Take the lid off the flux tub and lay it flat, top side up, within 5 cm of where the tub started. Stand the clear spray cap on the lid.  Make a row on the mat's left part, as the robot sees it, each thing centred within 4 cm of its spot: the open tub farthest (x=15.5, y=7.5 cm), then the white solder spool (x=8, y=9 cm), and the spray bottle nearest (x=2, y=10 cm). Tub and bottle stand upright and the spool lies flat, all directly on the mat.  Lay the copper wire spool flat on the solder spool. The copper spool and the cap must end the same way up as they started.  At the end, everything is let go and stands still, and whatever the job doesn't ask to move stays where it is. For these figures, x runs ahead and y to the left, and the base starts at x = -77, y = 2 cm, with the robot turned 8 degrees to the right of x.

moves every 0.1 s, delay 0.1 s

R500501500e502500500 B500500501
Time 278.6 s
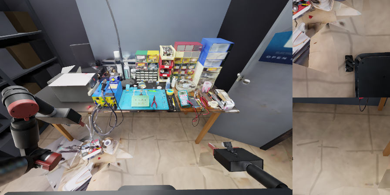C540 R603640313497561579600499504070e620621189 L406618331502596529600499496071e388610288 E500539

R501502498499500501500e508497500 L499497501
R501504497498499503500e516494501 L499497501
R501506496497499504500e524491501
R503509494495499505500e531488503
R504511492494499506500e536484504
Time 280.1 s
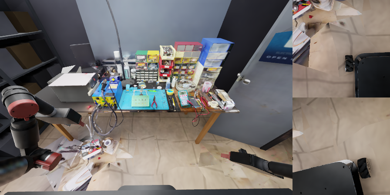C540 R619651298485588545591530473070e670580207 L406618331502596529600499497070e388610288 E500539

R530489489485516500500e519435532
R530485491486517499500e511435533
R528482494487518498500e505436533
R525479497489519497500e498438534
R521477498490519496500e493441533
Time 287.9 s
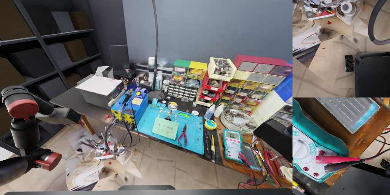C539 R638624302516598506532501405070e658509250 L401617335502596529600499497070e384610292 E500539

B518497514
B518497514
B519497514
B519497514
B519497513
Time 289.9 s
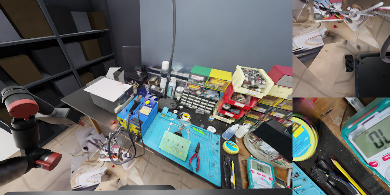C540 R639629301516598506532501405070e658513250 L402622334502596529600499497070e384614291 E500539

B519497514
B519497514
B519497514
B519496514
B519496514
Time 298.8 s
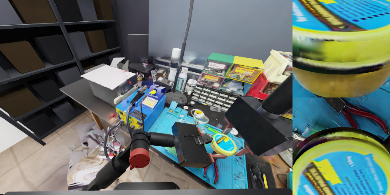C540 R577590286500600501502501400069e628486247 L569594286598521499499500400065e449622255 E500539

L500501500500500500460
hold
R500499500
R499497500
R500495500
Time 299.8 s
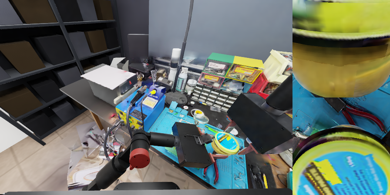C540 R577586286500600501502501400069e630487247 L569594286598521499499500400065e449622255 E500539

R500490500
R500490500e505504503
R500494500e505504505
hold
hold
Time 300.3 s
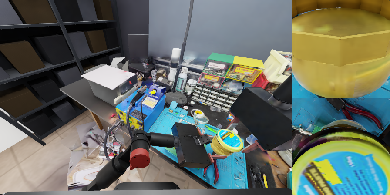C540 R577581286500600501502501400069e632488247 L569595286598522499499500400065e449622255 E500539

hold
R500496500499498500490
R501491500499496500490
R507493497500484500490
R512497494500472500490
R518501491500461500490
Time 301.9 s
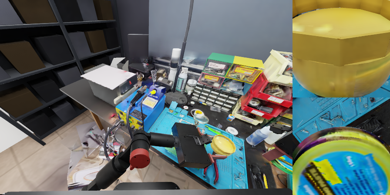C540 R603584277500600501587499550070e663518243 L569595286598522499499500400065e449622255 E500539

R523507502500450501490
R523507505499451501490
R523507507500451500490
R524507508500451500490
R524507508500451500490
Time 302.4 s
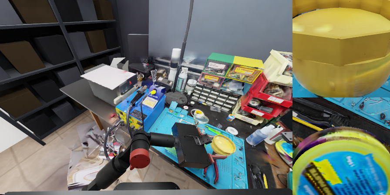C540 R614587279500600501516499599070e669530240 L569595286598522499499500400065e449622255 E500539

R523515508500451500490
R523523509500452500490
R520541507499459500490
R517556506499466500490
R511563503500478500490
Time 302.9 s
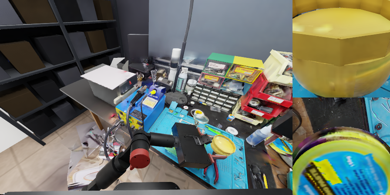C540 R627601284500600500428499569070e672541234 L569595286598521499499500400065e449622255 E500539

R507565501500488500490
R503552499499495500490
R501538498
R500525500
R500517499
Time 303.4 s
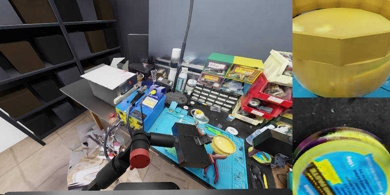C540 R629626285499600500417499556069e673546230 L569595286598521499499500400065e449622255 E500539

R500508500
R500502500
hold
hold
R500501500500500500514
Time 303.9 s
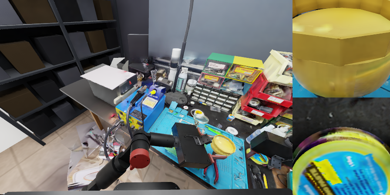C540 R629630285500600500417500556069e673546231 L569595286598521499499500400065e449622255 E500539

R500500500
R498496497
R497493495
R493482497500503500500
R489472499500507500500
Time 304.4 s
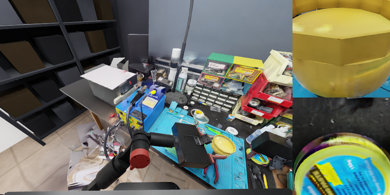C540 R628629284500600500417500556071e674546230 L569595286598521499499500400065e449622255 E500539

R475463501501517500500
R462457502501525500500
R456455502500528499500
R454456501500530499500
R453456501500530500500
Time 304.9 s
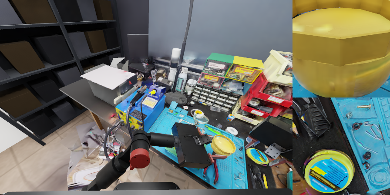C540 R611607284499600500450500586071e669533244 L569595286598521499499500400065e449622255 E500539

R453456501500530500500
R453456501500531499500
R453457501500530499500
R457462501500527500500
R461468501500525500500
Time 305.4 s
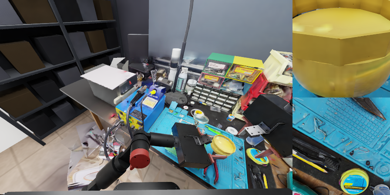C540 R589586284500600500502500600071e653512259 L569595286598521499499500400065e449622255 E500539

R473483501500517499500
R484495500500510499500
R493499500500505500500
hold
hold
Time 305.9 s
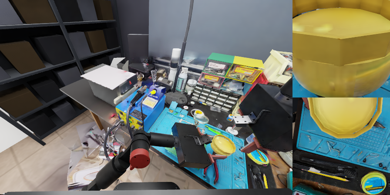C540 R576577285500600500530500596071e642502262 L569595286598521499499500400065e449622255 E500539

hold
R504508499
R508516498
R508526499
R506532499
R499525500
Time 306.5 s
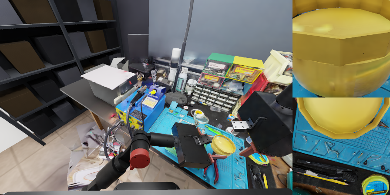C540 R578585284500600500530500596071e644504263 L569595286598521499499500400065e449622255 E500539

R493515502
R490507504
R489502504
R493500502500499500460
R498501500500499500460
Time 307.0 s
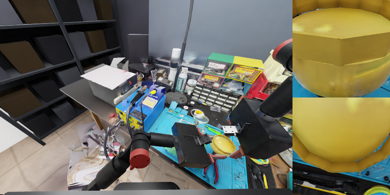C540 R575591285500600500530500595070e642504267 L569595286598522499499500400065e449622255 E500539

R500501500500500500460
R500500500500500500460
R499500500500500500460
hold
L500500500500500500514
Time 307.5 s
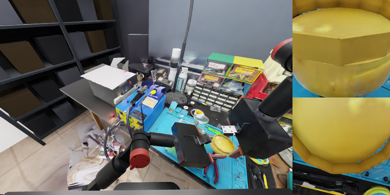C540 R575591286500600500530500596069e641504267 L569595287598522499499500400065e449622255 E500539

L500500500500500500506
R500493500 L497500500
R501485500 L494500500
R500467501 L488498500
R499452501 L483497501
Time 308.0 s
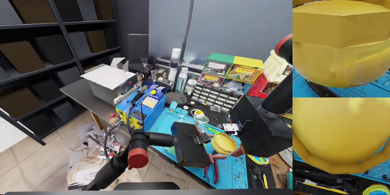C540 R575586286500600500529500596069e640503266 L567593286598521499499500400071e448623255 E500539

R496442502 L476496501
R493437504500501500490 L471495501
R487449507500503500490 L466493501500500502500
R482463510500503500490 L462492501
R474488517500504500490 L462491501501500502500
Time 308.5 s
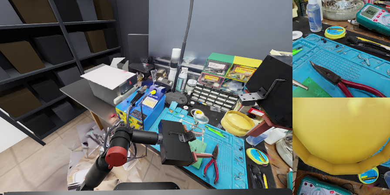C540 R571558288499600500532500595069e634496263 L552590287598522499499499400070e442625257 E500539

R468507523500505500490 L462491502501500503500e492502505
R466518535500506499490 L462490502500501503500e495500506
R465523546500507499490 L462490501
R468525552500508500490 L462491501501501502500
R471525554500508500490 L462491502501500503500
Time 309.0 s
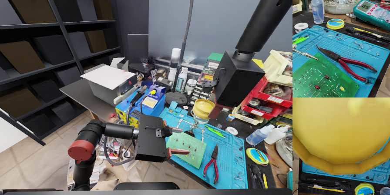C540 R554562306499600500542500591069e616496276 L532585287597525498498499400070e437626261 E500539

R474532552500508499490 L461490502500500503500
R477538548499507499490 L462490501501501502500
R482549538499505500490 L462490501501501502500
R486558529500504500490 L462490502500500503500
R490562520500503500490 L462490502501500503500
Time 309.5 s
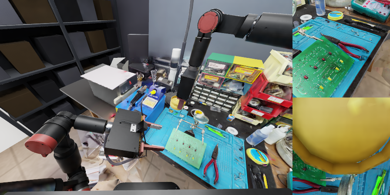C540 R541582331499600500553500585069e600507292 L512579288595530497497498400070e430624270 E500539

R493565514500502500490 L462490502
R496565508 L464491501501501502500
R498563504 L468492501
R499549501 L474493501501500502500
R500536500 L479495501
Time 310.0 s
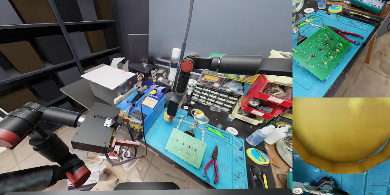C540 R539615337500600500555500583069e597522301 L493574288594533496497499400070e421619280 E500539

R500523500 L487497501
R500516500 L492499501500500501500
R500508500 L496500500
R500502499 Le504499501
Le505500500
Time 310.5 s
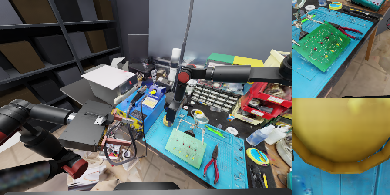C540 R539624337500600500555500583069e597527304 L488573289594534496496499400070e416616283 E500539

Le505500500
R500501500500501500514
R500500500
R503497498
R507495496
